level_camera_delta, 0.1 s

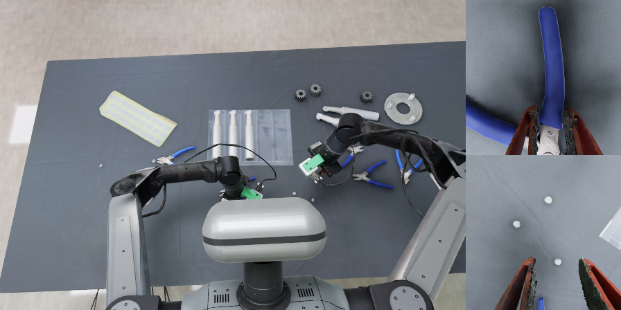R 239 1035 390, -22 97 -14, -54 0 84, 31. L -8 1148 339, 10 99 -4, -47 1 -88, 18. Camera 1165, -2 92 39, 100 2 0

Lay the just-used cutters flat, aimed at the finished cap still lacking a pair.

R500500500500500500501 L465473511500500500482
